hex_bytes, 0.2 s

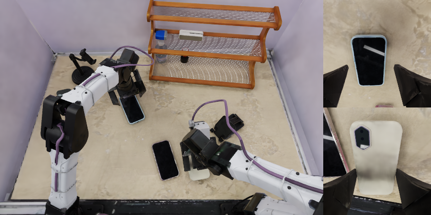R 115 762 183, -13 92 38, 98 6 18, 76. L -157 748 456, -11 94 32, 91 -3 41, 92. Camera 802, -2 88 48, 100 2 0

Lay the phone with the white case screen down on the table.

8017FB8007FE7F880575B7F57F880B7FF7F8806000
